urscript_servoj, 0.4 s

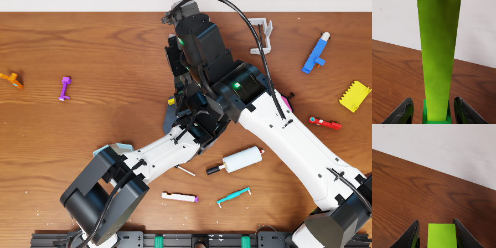R joints 42 102 101 -31 14 7, 429 54 338, 79 35 -51, 41 -91 1, 27. L joints -46 106 64 10 -66 -30, 419 48 206, 89 40 -20, 41 -91 -1, 34. Camera 29 36 909, 33 0 -94, 0 -100 0
servoj([0.7277, 1.7740, 1.7608, -0.5354, 0.2426, 0.1265]) # right
rq_move(181) # right
servoj([-0.8016, 1.8510, 1.1083, 0.1728, -1.1533, -0.5272]) # left
rq_move(160) # left

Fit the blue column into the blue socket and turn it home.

servoj([0.7279, 1.7501, 1.7666, -0.5298, 0.2444, 0.1237]) # right
rq_move(184) # right
rq_move(161) # left
